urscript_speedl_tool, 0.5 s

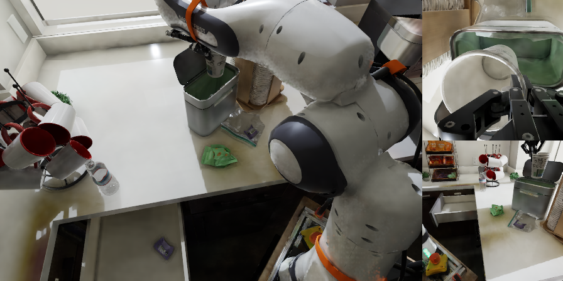R -10 449 681, 10 97 20, -64 22 -73, 8. Camera 789, -1 81 59, 100 1 0

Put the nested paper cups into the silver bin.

speedl(in_tool([-0.002, -0.003, 0.013, 0.00, 0.00, 0.00]), a=5)
rq_move(230)
